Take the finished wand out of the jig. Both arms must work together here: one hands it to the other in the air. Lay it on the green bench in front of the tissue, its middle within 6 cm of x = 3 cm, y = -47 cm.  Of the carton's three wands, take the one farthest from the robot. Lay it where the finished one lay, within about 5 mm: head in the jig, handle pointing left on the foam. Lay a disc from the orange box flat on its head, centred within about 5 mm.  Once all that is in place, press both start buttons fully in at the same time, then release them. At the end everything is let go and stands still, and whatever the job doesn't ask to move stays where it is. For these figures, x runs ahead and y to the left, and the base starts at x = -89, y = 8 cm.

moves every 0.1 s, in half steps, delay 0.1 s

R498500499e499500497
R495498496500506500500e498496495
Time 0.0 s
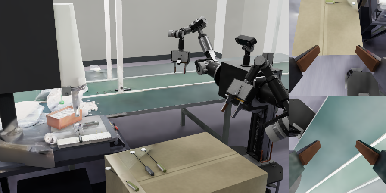C520 R573664842498600496411501545075e610584919 L602649600449583478460499592074e664642559 E500526

R490494492500512500500e494490487
R485490488500516500500e490486481
R481488482502520501500e486480475
R477486478502524501500e483476467
R472486474502528501500e482474463
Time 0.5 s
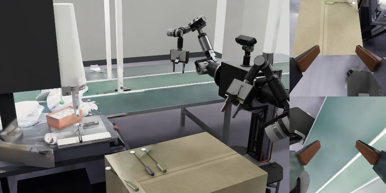C520 R568661837497600497420500560075e607580914 L602649600449583478460499592074e664642559 E500526

R470484467502532501500e478472457
R468484462502534501500e474472451
R463486457502536501500e472472446
R462486450500538500500e470472441
R461488446500540500500e467474436
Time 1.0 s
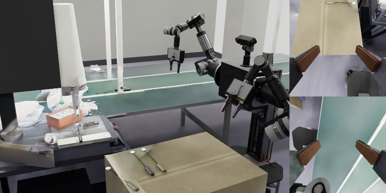C520 R559656826496600499446499584075e600572900 L602649600449583478460499592074e664642559 E500526

R461490440502542501500e465476430
R462494433501542503500e462480427
R461498429499542502500e463484425
R464502423497544501500e461488420
R468506418497544501500e459492417
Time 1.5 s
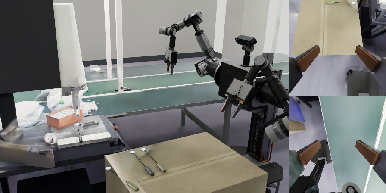C520 R548654807494600500487499599075e590567879 L602649600449583478460499592074e664642559 E500526

R472510414500542500500e458498415
R473516410498542499500e457504412
R478520408496542499500e461508414
R483522407496542499500e463512414
R488528405496540499500e465518415
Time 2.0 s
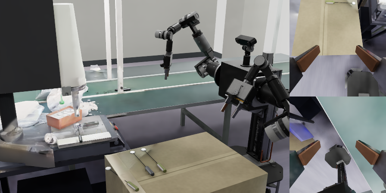C520 R541658781494600500530502595075e579568856 L602649600449583478460499592074e664642559 E500526

R494532405497538497500e467522416
R498532407497536497500e470526419
R502534408495536496500e472528424
R507536412496534494500e477530428
R511536418496532494500e480530432
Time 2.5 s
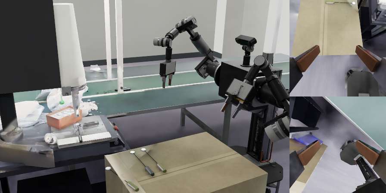C520 R541667755498600497562503578075e571575835 L602649600449583478460499592074e664642559 E500526

R516536422496530494500e484530438
R518534427498526495500e484530442
R517530434498524495500e488530448
R518528443496522494500e490526455
R517526451498520495500e493524463
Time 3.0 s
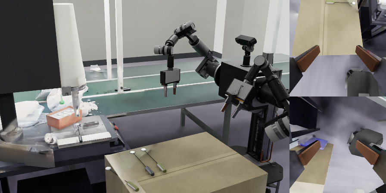C520 R545675738501600494580502561075e568582820 L602649600449583478460499592074e664642559 E500526

R514522458500516496500e494522465
R513516467500512496500e495518474
R509512478499508497500e498512484
R504508489498504499500e498504493
R501502496e501502498
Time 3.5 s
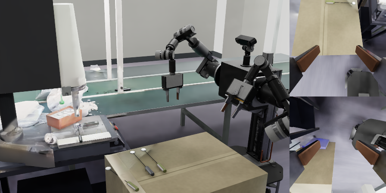C520 R548679728504600492587500550075e566587813 L602649600449583478460499592074e663642559 E500526

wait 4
L499502502e500500500
L496506505500504496500e497500501
L490510509499510491500e495500502
L485514516500516489500e494500504
L482520519501520487500e491498505
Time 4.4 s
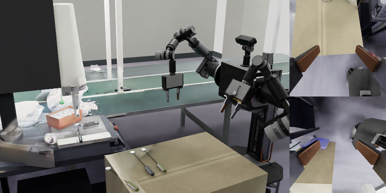C520 R549679728504600492587500550075e566587813 L600651602452586482467501594074e662642559 E500526

L479524522500522485500e489498506
L476526527500526483500e486496509
L473528530503530482500e486496509
L472532532504532480500e485494511
L469534535505534481500e482494512
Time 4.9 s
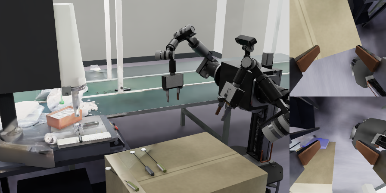C520 R549679728504600492587500550075e566587813 L593659610464593495495503600074e659641562 E500526

L466534536507536483500e482496512
L466534536508536484500e481496514
L464534537512536485500e479496515
L460534536513538488500e479496515
L458532535514536491500e478494517
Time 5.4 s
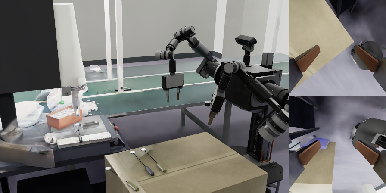C520 R549679728504600492587500550075e566587813 L583668620480597515531492595074e654639566 E500526

L456532534515534495500e478494517
L453530531516534498500e478494517
L450528528515532500500e477494519
L446528522516528504500e477496519
L443526518516526508500e480498518
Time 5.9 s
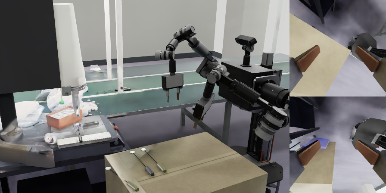C520 R549679728504600492587500550075e566587813 L569676628489593535560478577074e648638571 E500526

L443524514513524510500e480496518
L443524508513520511500e480498518
L440522504511518515500e483498517
L442520501509518516500e483498517
L444516495508514518500e483498517
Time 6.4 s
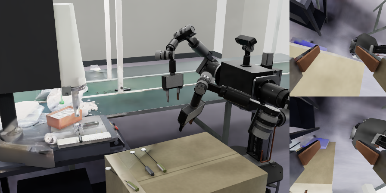C520 R549679728504600492587500550075e566587813 L552681630485586549578480560074e642637576 E500526

L445514491506512517500e486498514
L447514488504510517500e485498516
L449512486502508518500e489500513
L456510485500508517500e489500511
L463508485500506515500e492500510
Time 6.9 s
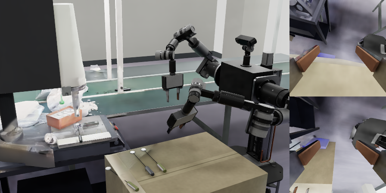C520 R549679728504600492587500550075e566587812 L538684627475581554586493551074e639637580 E500526

L469506486499504513500e493500508
L475506488498504510500e493500508
L481504493500502506500e493500506
L491502496e497500503
Le500500500
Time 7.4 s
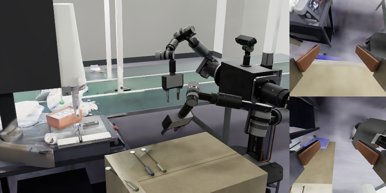C520 R549679728504600492587500550075e567586812 L532685624470579554587500549074e637637581 E500526

hold
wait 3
Re521486489
Re546470477
Re554470472
Re539474477
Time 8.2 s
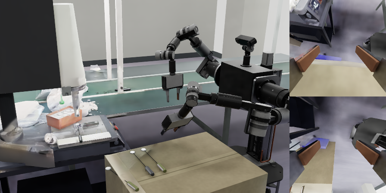C520 R549680728505600492587499550075e571583810 L532685624470579554587500549074e637636582 E500526

R496498500e523478485
R494498500e517474485
R494498498e515470484
R496494500e511474487
Re506478490
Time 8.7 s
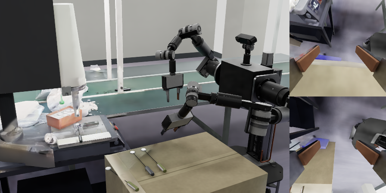C520 R548679728504600492587500550075e574579808 L532685624470579554587500549074e637635581 E500526

Re501482492 L500504500
R500506500e497482492 L500508500
Re497484492 L500504500
R498508499e495484491 L500508500
R500504500e495484491 L500506500
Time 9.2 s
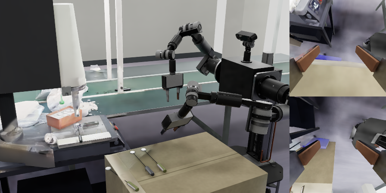C520 R548678728504600492587500550075e575575807 L532685624470579554587500549074e637632581 E500526

R500508500e494484493 L500508500
R500504500e494486493 L502504501
R500508500e492486493 L500508500
R502506501e494486493 L500506500
R500510500e493486491 L500510500
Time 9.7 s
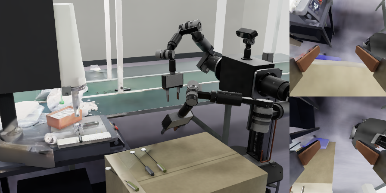C520 R549679728504600492587500550075e574572805 L532685624470579554587500549074e637630580 E500526

R500506500e495484491 L500506500
R500508500e493486491 L500508500
R502504501e494486493
R500508500e493488491 L500508500
R500506500e493486491 L500506500
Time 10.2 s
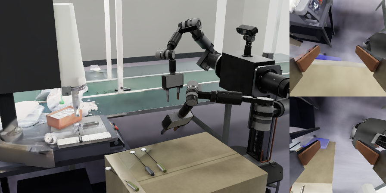C520 R549678728504600492587500550075e573568804 L532684624470579554587499549074e637628579 E500526

R500510500e491486490 L500510500
R502504501e495486491 L500504500
R500508500e493488491 L500508500
R500506500e493488491 L500506500
R500510500e491488490 L500510500
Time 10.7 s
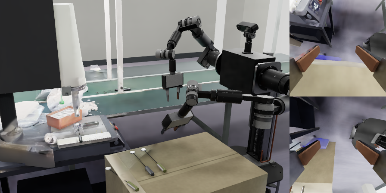C520 R548679728504600492587500550075e572565803 L532685624470579554587500549074e637625579 E500526

R500506500e493486491 L500506500
R498508499e492488488 L500508500
R502506501e493486491 L502504501
R500510500e491490490 L500510500
R499506502e493488491 L500508500
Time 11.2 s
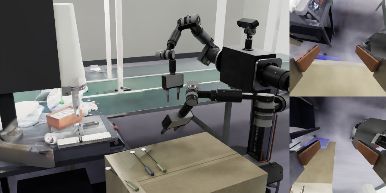C520 R548678728504600492587500550075e571562801 L532684624470579554587499549074e637623579 E500526

R500510500e494490489 L500510500
R502506501 L500506500
R500510500 L500510500
R498508499 L500508500
R500506500 L500506500
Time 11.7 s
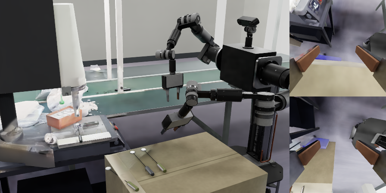C520 R548679728504600492587500550075e570560801 L532685624470579554587499549074e637622579 E500526

R500504500
hold
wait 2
B505500499
B510500498
B515500497
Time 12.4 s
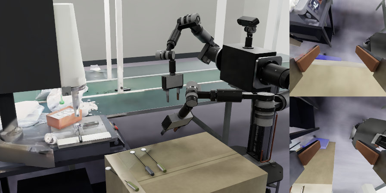C520 R548680728504600492587500550075e569561800 L532686624470579554587499549074e636622578 E500526

B518500496
B520500495
B520500495
B520500495
B520500495
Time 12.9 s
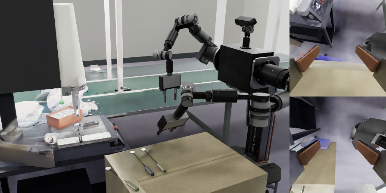C520 R543680727504600492587500549075e565561799 L525686624471579554588499548074e630622577 E500526

B520500495
B520500495
B521500495
B521500495
B521500495
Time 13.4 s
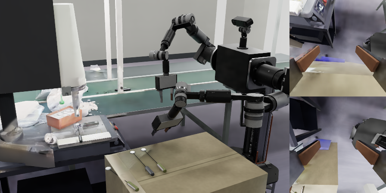C520 R537680726504600492588500548075e560561798 L518686623471579555588499547074e623622575 E500526

B521500495
B520500495
B520500495
B520500495
B520500495
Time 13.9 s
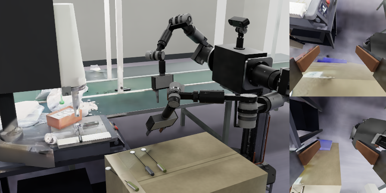C520 R531680726504600492588500547075e555561797 L511686623472579555589499546074e615622574 E500526

B520500495
B520499495
B521499495
B521499495
B521499495
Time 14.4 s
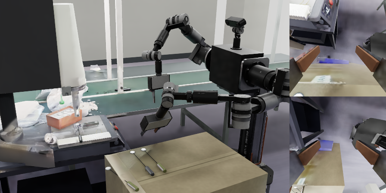C520 R525680725504600492589500546075e549561796 L504686622473579555589499545074e607622572 E500526

B521499495
B520499495
B520499495
B520499495
B520499495
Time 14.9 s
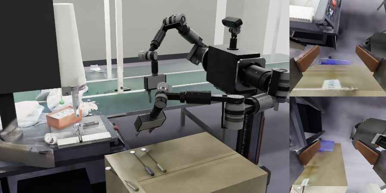C520 R519680725504600492589500545075e544561796 L496686622473579556590499544074e599622571 E500526

B521499495
B521499495
B521499495
B520499495
B520499495
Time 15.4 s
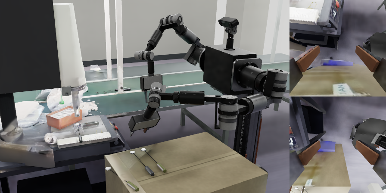C520 R512680724504600492590500544075e539561795 L489686622474579556590499543074e591622569 E500526

B520499495
B520499495
B521499495
B521499495
B521499495
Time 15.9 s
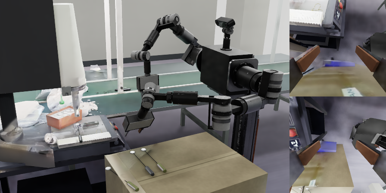C520 R506680724504600492590500543075e534561794 L482686622475579556591499542074e584622568 E500526

B521499495
B520498495
B520498495
B520498495
B520499494
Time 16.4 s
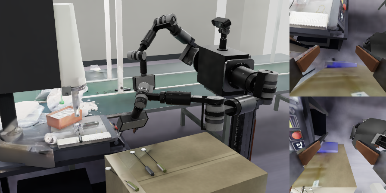C520 R500680724503600492591500542075e528561794 L475686622475579556591499541074e576622567 E500526

B521499495
B521499495
B521499495
B521499495
B520499495
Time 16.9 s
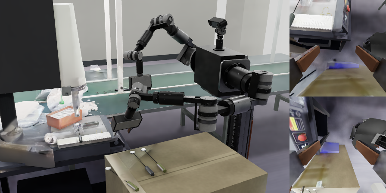C520 R494680723503600492591500541075e523561793 L467686622476579557592499540074e568622566 E500526

B520499495
B520499495
B520499495
B521499495
B521499495
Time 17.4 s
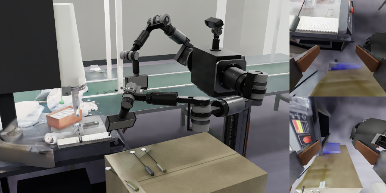C520 R488680723503600492592500540075e518561793 L460686622476579557592499539074e560622565 E500526

B521499495
B521499495
B520499495
B520499495
B520499495
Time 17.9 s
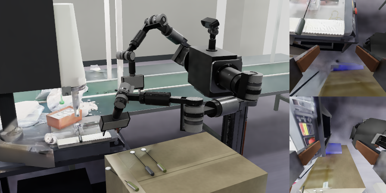C520 R482680723503600492592500539075e512561792 L453686623477579557593499538074e552622564 E500526

B520499495
B521499495
B521499495
B521499495
B521499494
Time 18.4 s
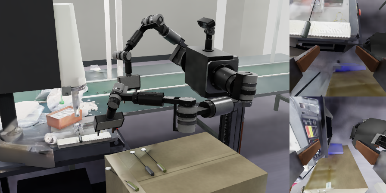C520 R476680723503600492593500538075e507561792 L446686623478579558593499537074e544622564 E500526

B520499495
B520499495
B520499495
B520499495
B521499495
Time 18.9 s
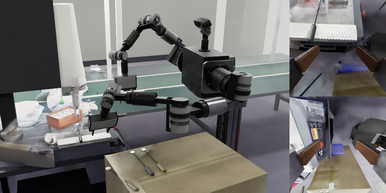C520 R470680723503600492593500537075e502561792 L439686623478579558593499536074e536622563 E500526

B521499495
B521499495
B521499495
B520499495
B520499495
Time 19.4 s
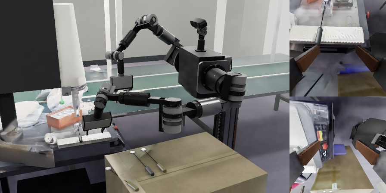C520 R464680724503600492593500536075e497561792 L432686624479579558594499535074e529622562 E500526

B520499495
B521499495
B521499495
B521499495
B521499495
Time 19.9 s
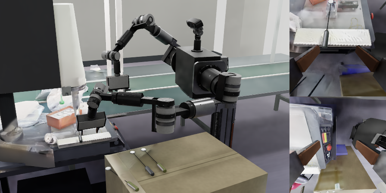C520 R458680724503600492594500535075e491561792 L424686625480579558594499533074e520622562 E500526

B520499495
B520499495
B520499495
B516499496
B511499497
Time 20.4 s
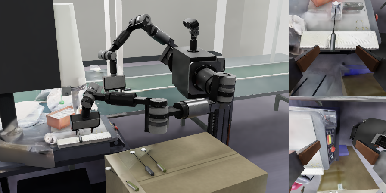C520 R452680724503600492594500534075e487561792 L417686625480579558595499532074e514622562 E500526

B506499498
hold
hold
hold
hold
R500498500500500500460 L495510505500502502464
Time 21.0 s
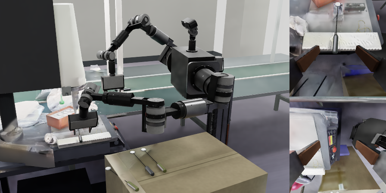C520 R451680724503600492594500533075e485561792 L416686626481579559595499532074e511623562 E500526

R500498500500500500460 L492520509500504502464
R500500500500500500482e480510518 L494520511500502500486
R500500500500500500495e475514526 L494516511
L494516509500502500500
L495514507
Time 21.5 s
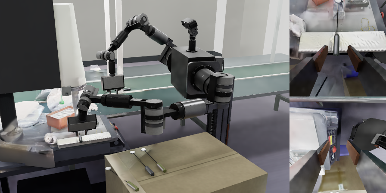C520 R451680724503600492594500533035e482563795 L414691628481579559595501530039e509625565 E500526

L495512507500502500500
Re468522530 L497512506
Re463526533 L497510506
R501498496 L497508506500502500500
L497506506
